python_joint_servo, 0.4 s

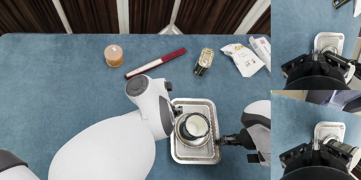R joints -9 4 -12 -153 37 140 78, 351 -328 70, -3 41 -91, -6 91 42, 13. L joints -49 23 9 -127 -63 156 -32, 439 -133 67, 1 -43 -90, 5 -90 43, 14. Camera 227 -5 848, 37 3 -93, 8 -100 1
right.servo_j([-0.163, 0.062, -0.211, -2.679, 0.644, 2.438, 1.359])
right.gripper.move(0.013)
left.servo_j([-0.851, 0.407, 0.150, -2.222, -1.103, 2.719, -0.551])
left.gripper.move(0.014)

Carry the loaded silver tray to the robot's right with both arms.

right.servo_j([-0.270, 0.196, -0.301, -2.489, 0.561, 2.316, 1.259])
right.gripper.move(0.000)
left.servo_j([-0.933, 0.562, 0.145, -1.989, -0.985, 2.709, -0.780])
left.gripper.move(0.000)
